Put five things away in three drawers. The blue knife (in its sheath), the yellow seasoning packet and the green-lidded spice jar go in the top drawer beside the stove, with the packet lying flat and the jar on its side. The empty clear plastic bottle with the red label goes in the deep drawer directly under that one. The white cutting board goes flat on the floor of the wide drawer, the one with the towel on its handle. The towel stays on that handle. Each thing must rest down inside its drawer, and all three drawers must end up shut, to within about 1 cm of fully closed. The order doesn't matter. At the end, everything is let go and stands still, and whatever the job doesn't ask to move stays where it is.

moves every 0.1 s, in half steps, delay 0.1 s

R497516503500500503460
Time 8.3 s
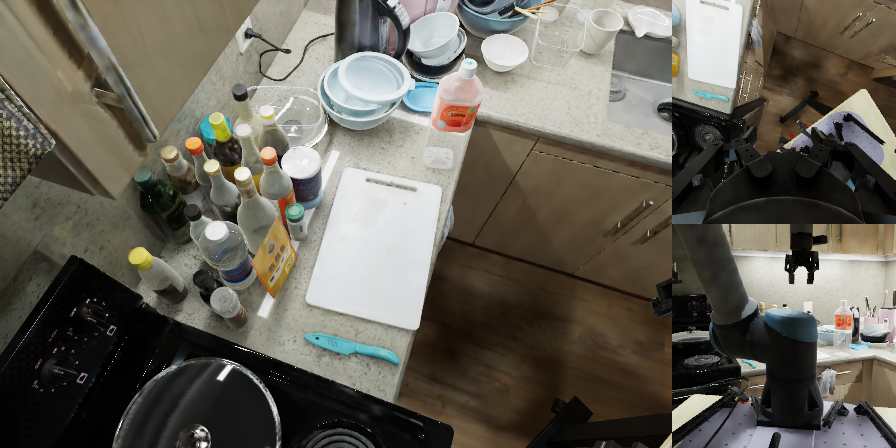C562 R603633285498600499600502496085

R493530504498502504460
R482572510497504511460
R472602514492506515465
R466636519492508521480
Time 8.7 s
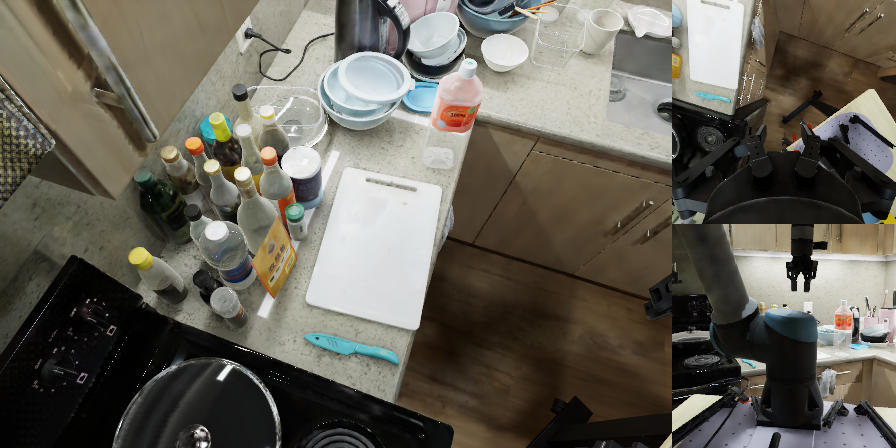C562 R601640286494600498600506495050

R464646519490510522490
R464654519490510522500
R464652519490510522500
R464652519490508522500
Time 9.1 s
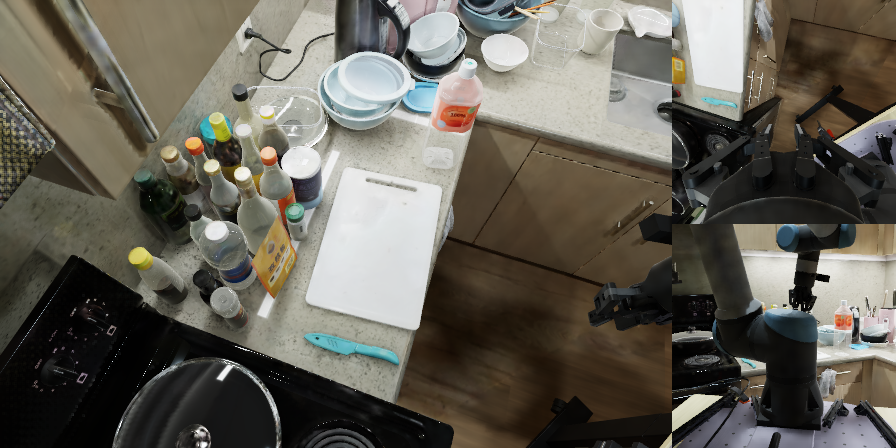C562 R595665291480598494598519489035

R462652518490510522500
R462652518490510522500
R464652516490510522500
R465652518489508523500
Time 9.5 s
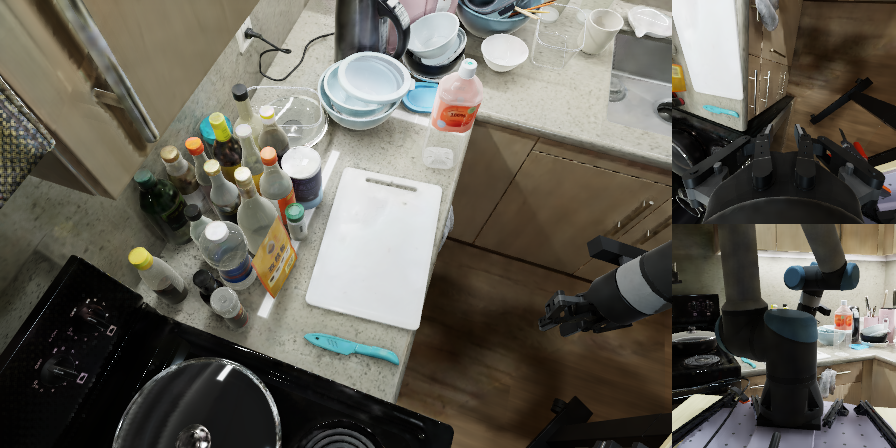C562 R587692295466594491593532482035

R464652516489508523500
R459650518489508523500
R457648515492508524500
R450644516493506525500
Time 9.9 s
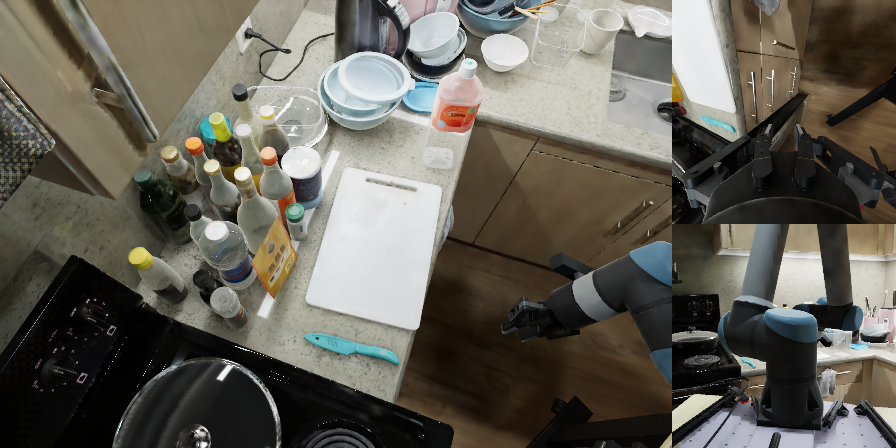C562 R580718299453587488587544476035

R444642515494504527500
R434634519496500528500
R427634517497498530500
R420628518498494531500
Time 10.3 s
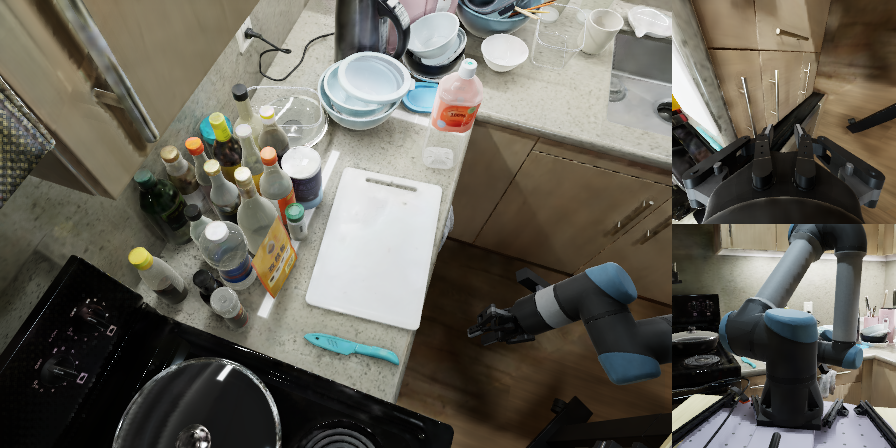C562 R570743303438578487578557474035

R416628517498494531500
R417616515500494530500
R421612514501494528500
R443580508500496521500
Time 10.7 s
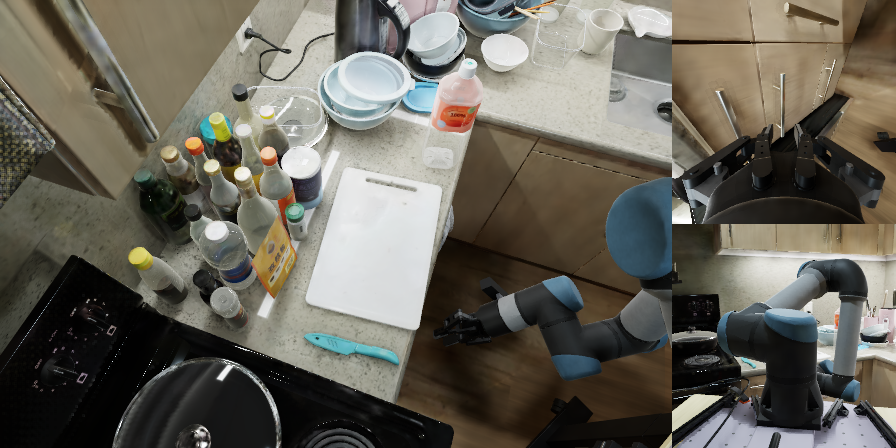C562 R555765307425565485566571477035

R463556504499496514500
R485524498
R495512497
R500502494
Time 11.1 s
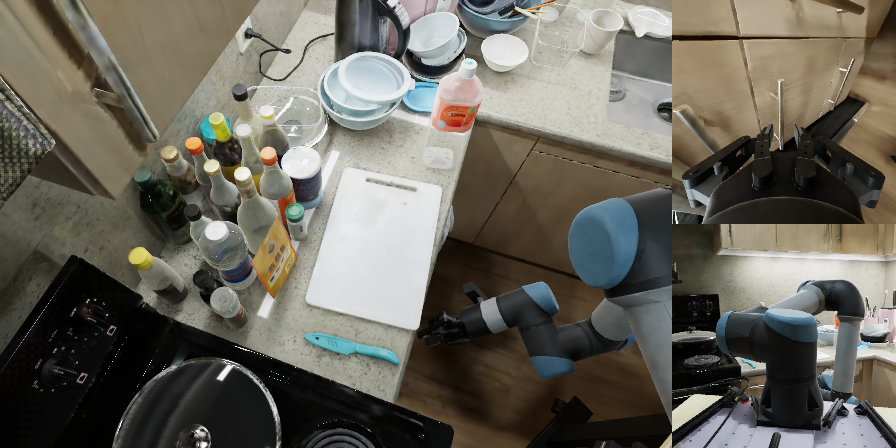C562 R548774309420558484560577478035

R500502494
R500502494
R500502494
R502502496
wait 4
R489508502
R477518507
R461532513
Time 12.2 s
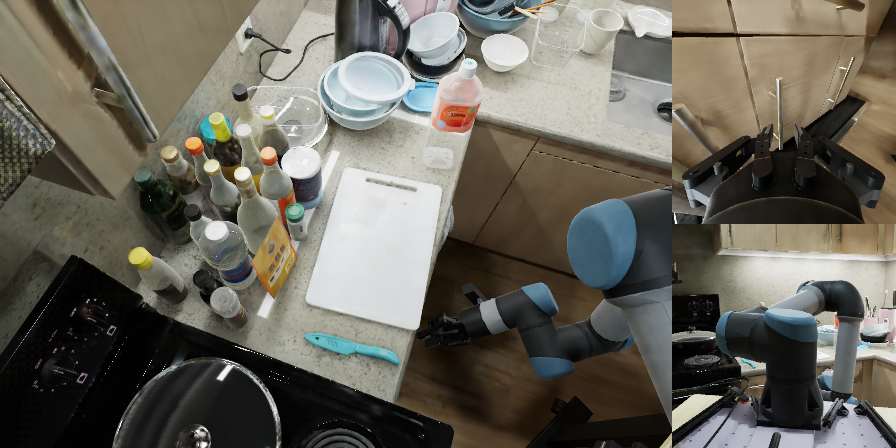C562 R547775308420558484561576478035

R454538517
R461534516
R472526511
R485518508
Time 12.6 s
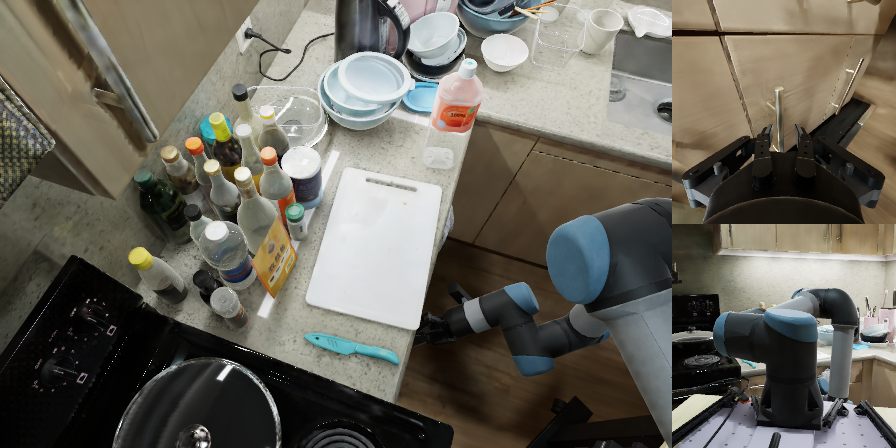C562 R541781311420558483560576478035

R487516506
R494510505
R496506504
R506500500
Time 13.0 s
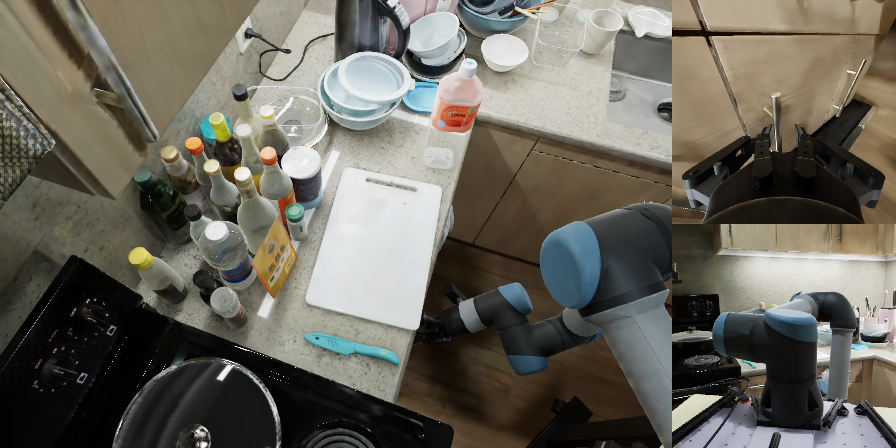C562 R539783311420558483560576478035

R511500498
R523500496
R526498496500498497500
R540496491495496491500
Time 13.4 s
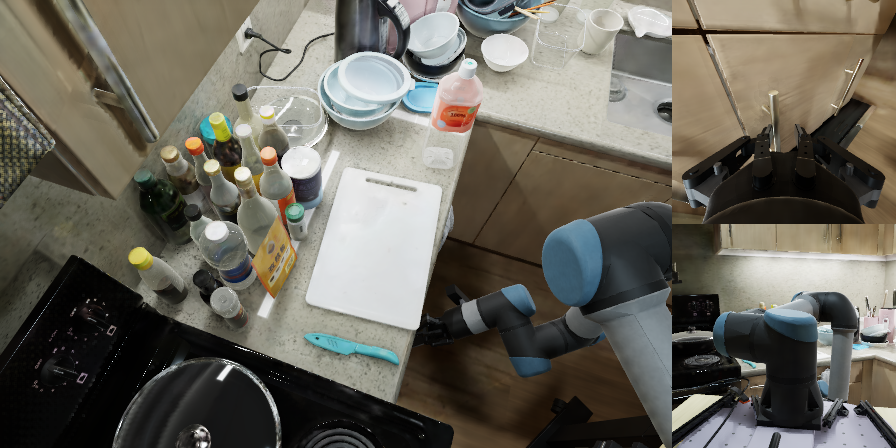C562 R541784310420558483560576478035

R549496486491494487500
R561494481487492485500
R563494481487492485500
R569494478486490488500
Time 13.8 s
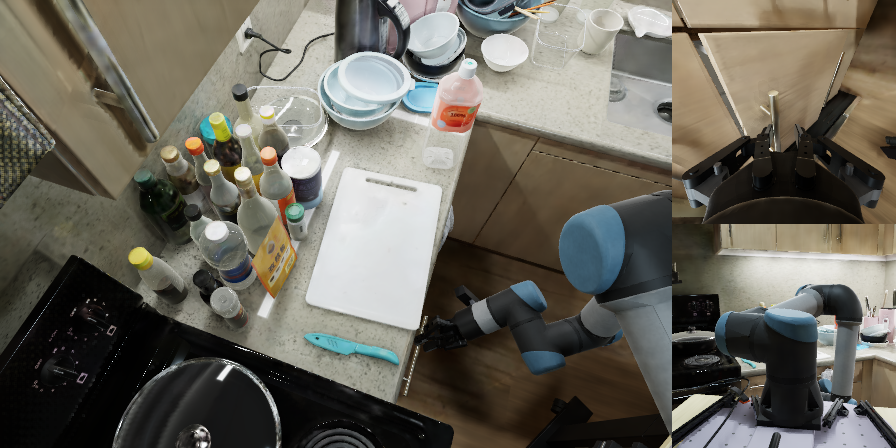C562 R550783307425562476567570475035

R571496480486490491500
R584494473484488491500
R594494470481486490500
R604494466479486492500
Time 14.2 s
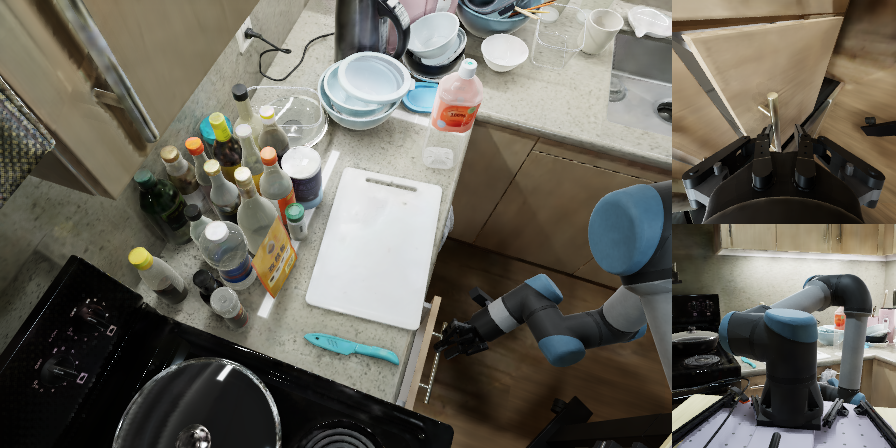C562 R563782302431564465573563473035

R604496466481486493500
R608494465481488493500
R610494464481488493500
R610494464482488495500
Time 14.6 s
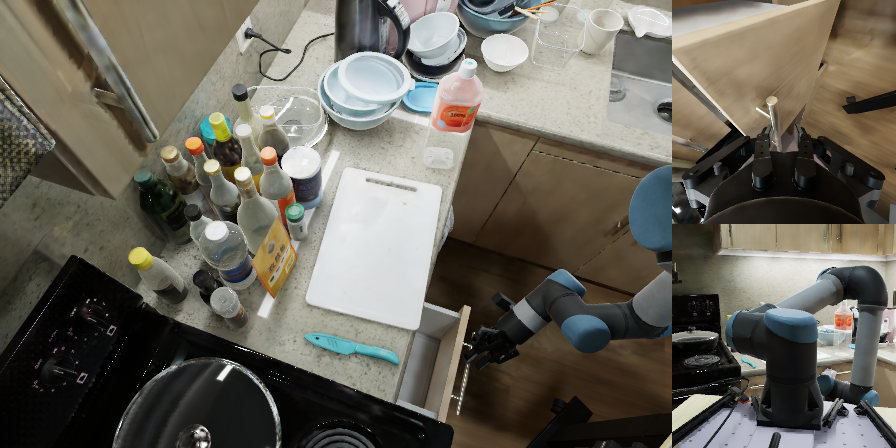C562 R581782295437561451577556471035

R605494465485488495500
R588494472488490495500
R573496477489494497500
R547496487493496498500
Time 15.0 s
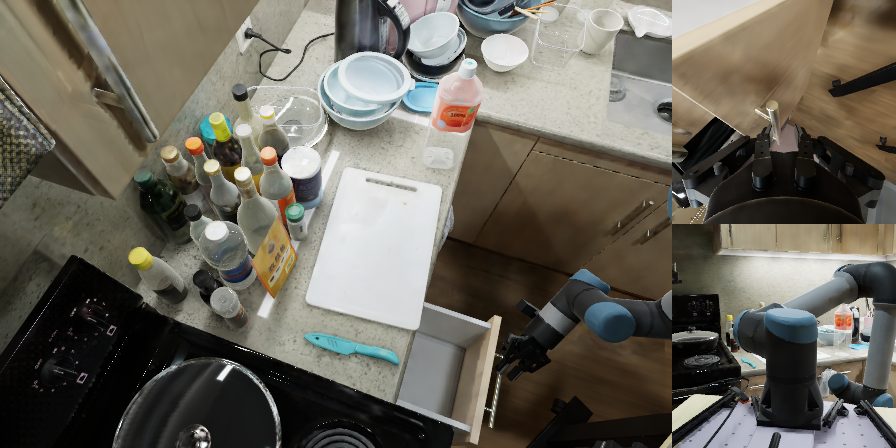C562 R599781289442557441581551470035

R533498492
R514498498
R508498500
R504500502
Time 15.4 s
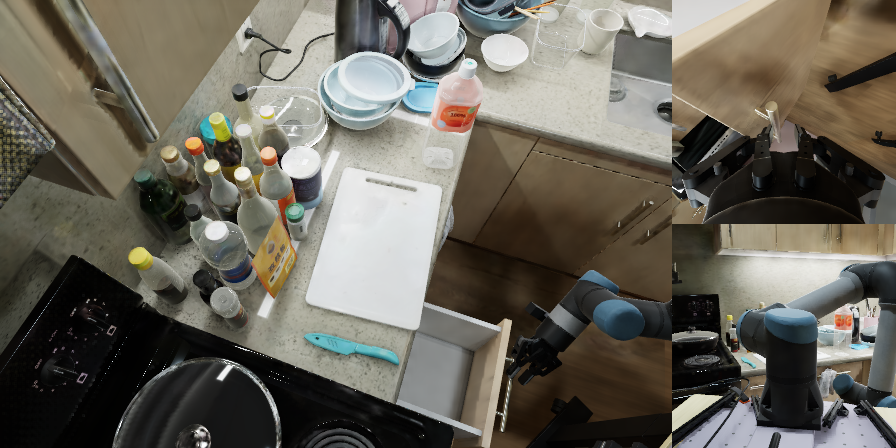C562 R604781287443556439581550470035

R503500503
R503500503
R503500503
R503500503
R503500503
hold
R503500503
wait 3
R504486502
R507472499
R517440498503500497500
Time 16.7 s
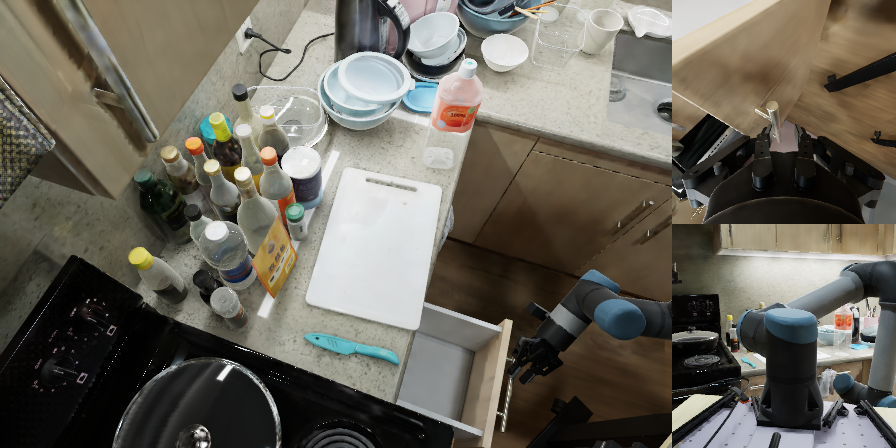C562 R605780287444556439581550471035

R523418496507500496500
R508390517537500488500
R487378539565502479500
R470368554584502473500
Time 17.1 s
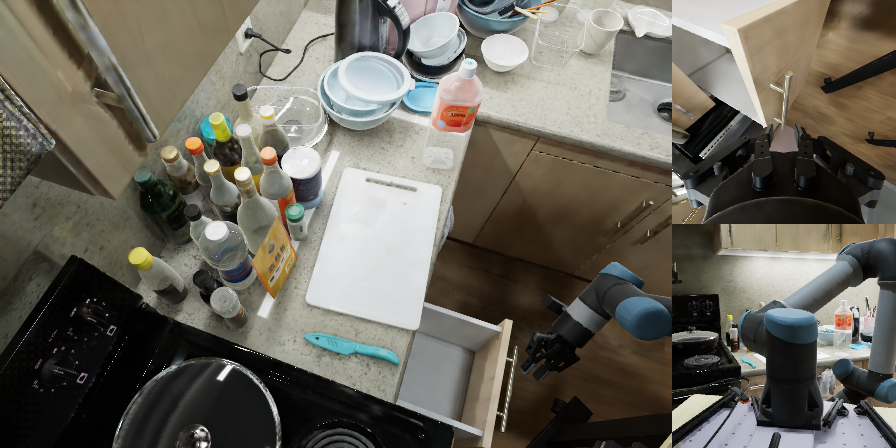C562 R607765289447566447584550477035

R469368555582502472500
R467368553582502472500
R469366555584502471500
R467364553584502473500
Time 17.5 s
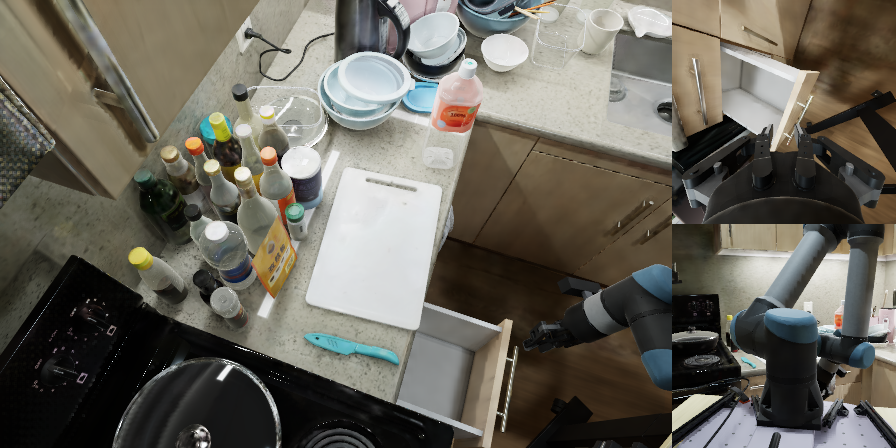C562 R602741299461592491592539500035

R469366555582502472500
R467370559578500476500
R467374565573500477500
R465382575563498484500
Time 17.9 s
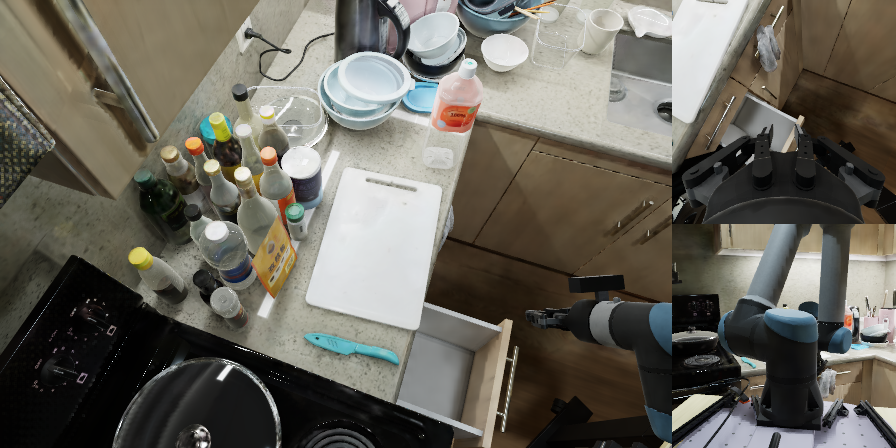C562 R597717310477589539597519515035

R463386582559498488500
R462394593549494491500
R461400600544492495500
R460408614534490499500
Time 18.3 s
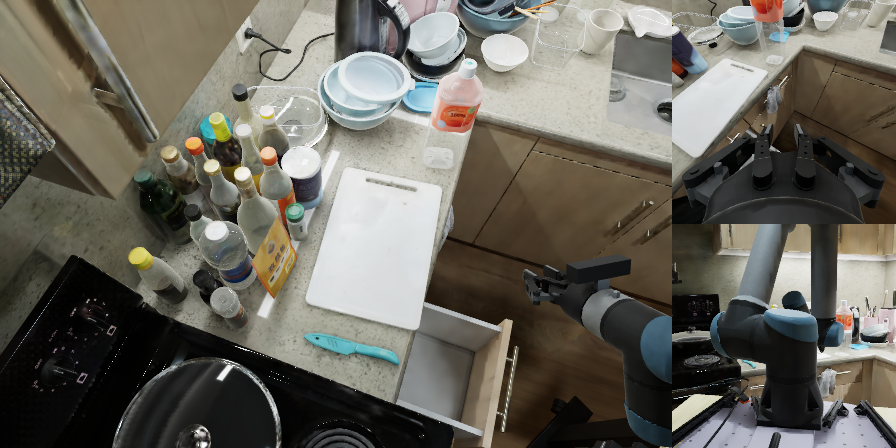C562 R591697326482571568598504521035

R459414620528490502500
R458418627522488504500
R458420627519486507500
R457422629519486507500
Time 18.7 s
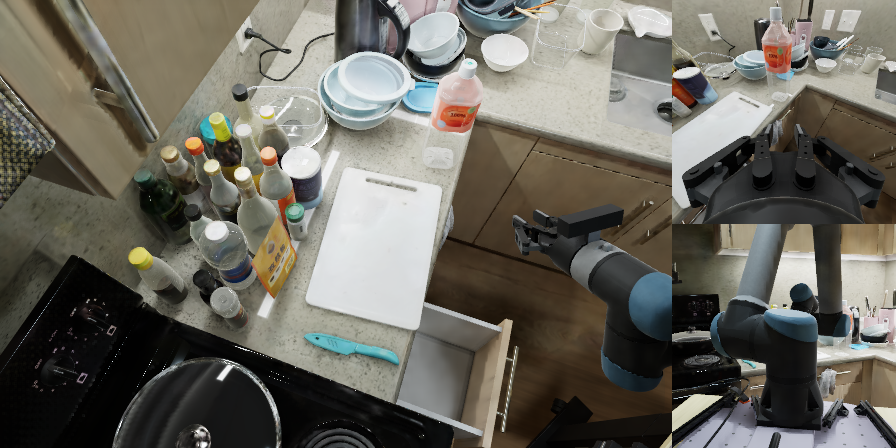C562 R584681348477558578596501527035

R457424629518486505500
R456426631518486505500
R457426629517486507500
R461432621517486507500
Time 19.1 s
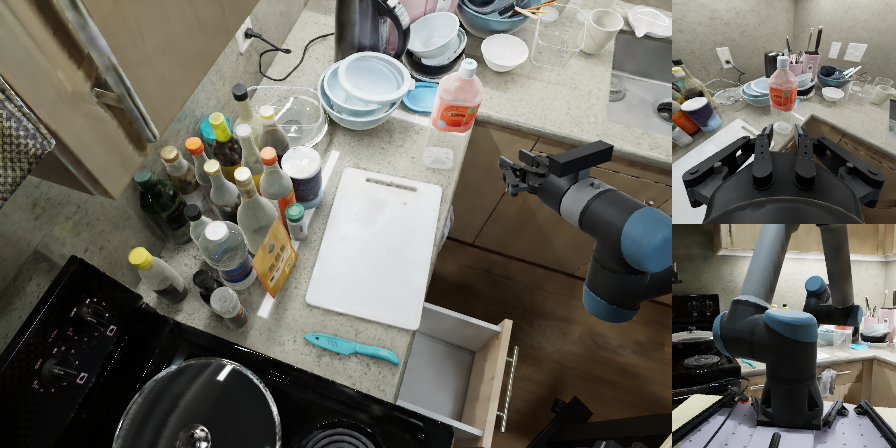C562 R577666371469547582594501535035

R463436614515488505500
R471458582511490503500
R478474557507494502500
R490494522
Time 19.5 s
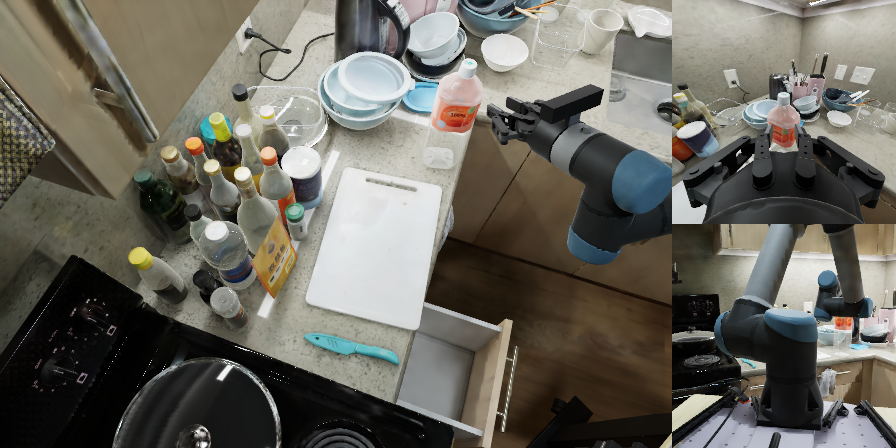C562 R571655390462538584591500541035

R494500511
R497508500
R496506498
R496506498
R496506498
R497506500
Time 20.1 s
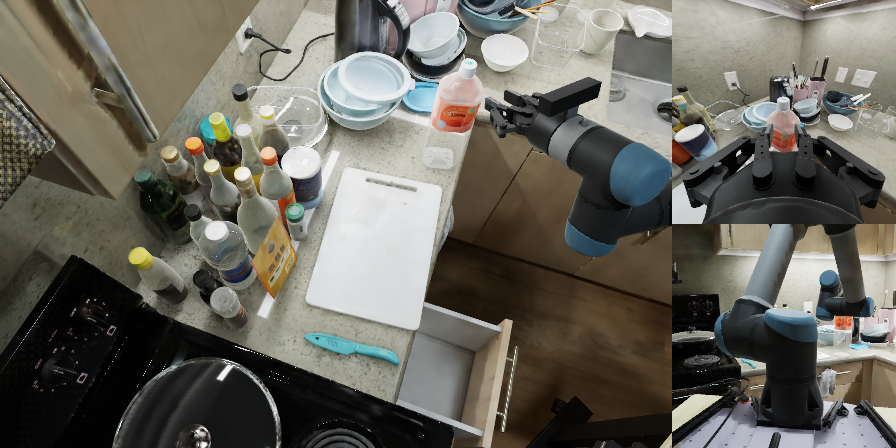C562 R570654392461537584591499542035

R497504500
hold
hold
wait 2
R495500512507500505525
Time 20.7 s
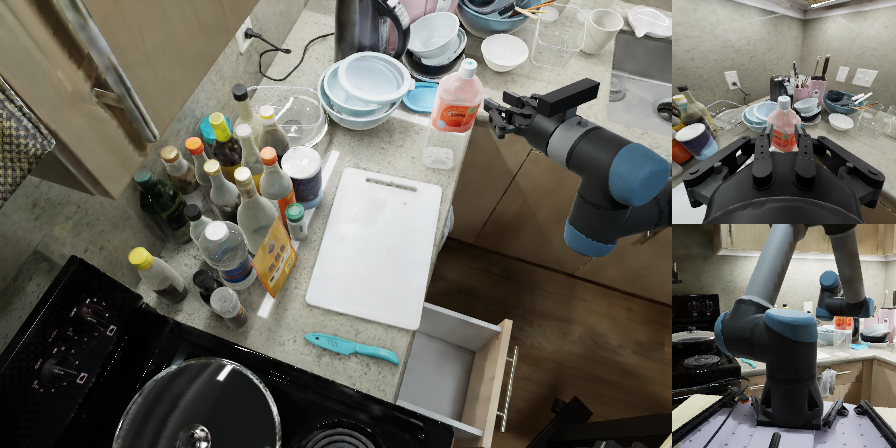C562 R570654392461538584591500542035

R487500525515500508525
R474500555533500516525
R465500575546500521513
R465502577543500521500
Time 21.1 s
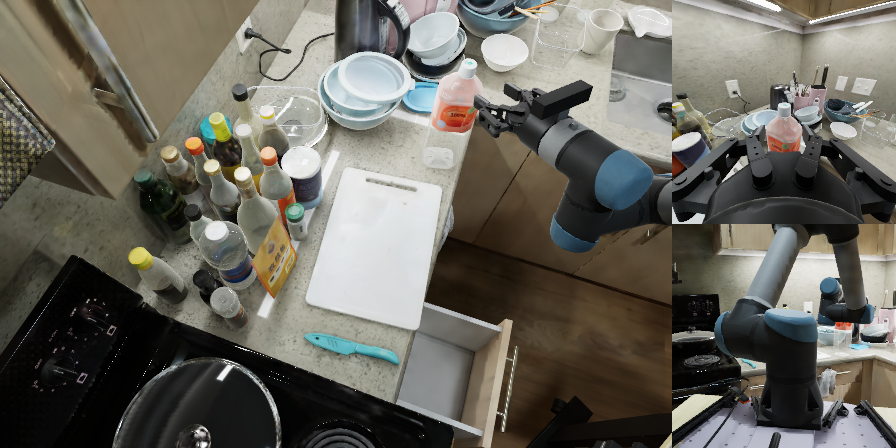C562 R567654398459524588591500542060

R471502564533500516500
R476502551521500511500
R477502550515500508500
R479500540510500505500
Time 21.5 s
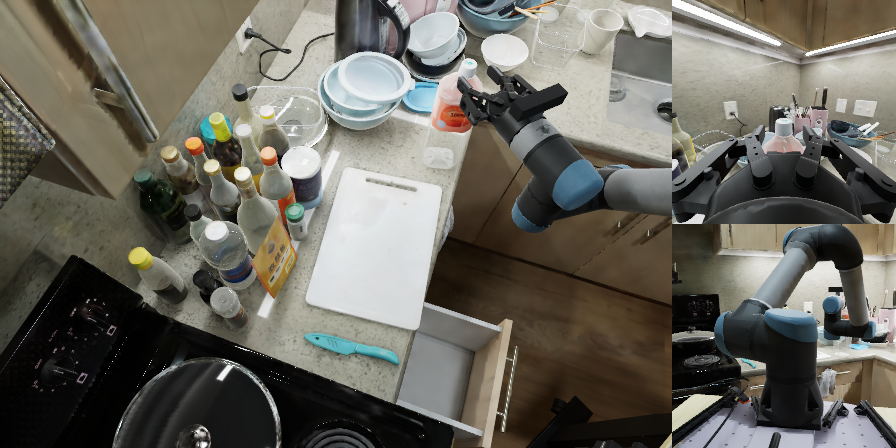C562 R562655410458502591591500542060

R485500535508500503500
R492502518505500503500
R497502508
hold
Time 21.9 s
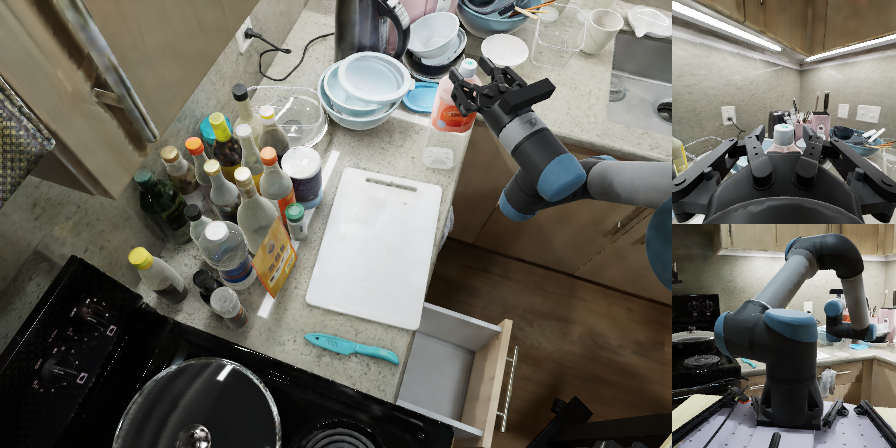C562 R559655415457497590590500543060

hold
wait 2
R500500500500500500460
R500500500500500500460
R500500500500500500460
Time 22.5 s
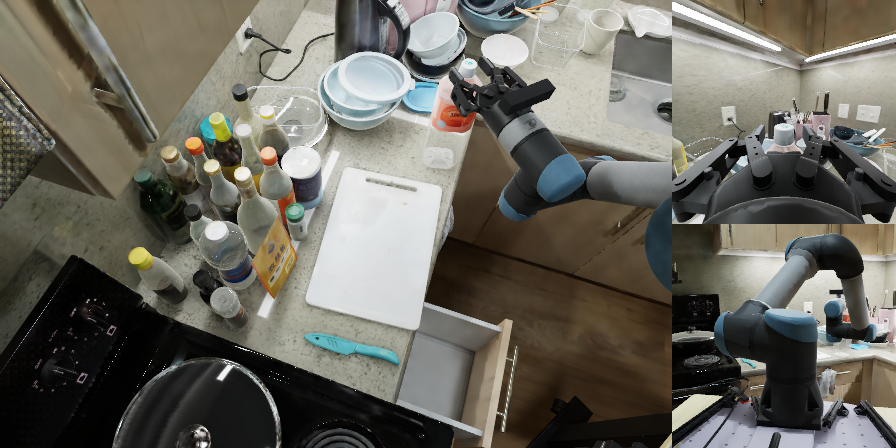C562 R559655415457497590591500543053

R500500500500500500460
R500500500500500500469
R500500500500500500470
R500500500500500500470
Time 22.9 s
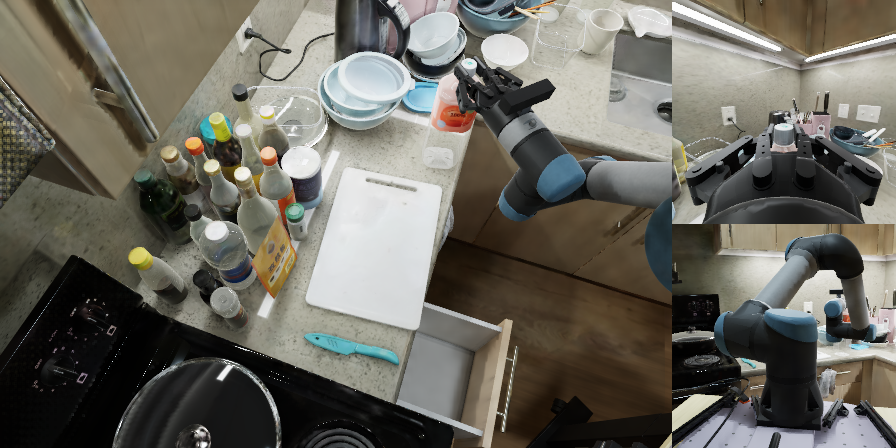C562 R559655415458497590591500543030

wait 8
R500484500
R500468500
R509450492
R516440485
R550454460
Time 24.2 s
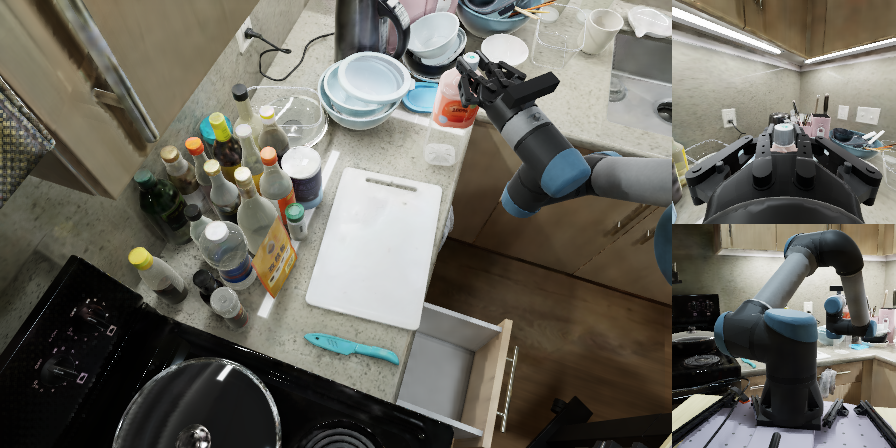C562 R560650415457497590591500543030

R575472443
R608490420
R615492413
R623494406
